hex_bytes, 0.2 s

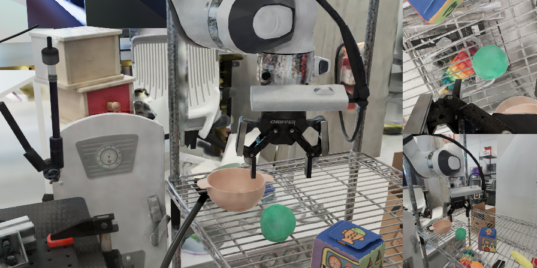R 135 330 726, 2 100 1, -100 2 2, 88. Camera 450, 0 33 94, 100 0 0

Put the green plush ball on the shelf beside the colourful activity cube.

8018017FB7F17FE801000
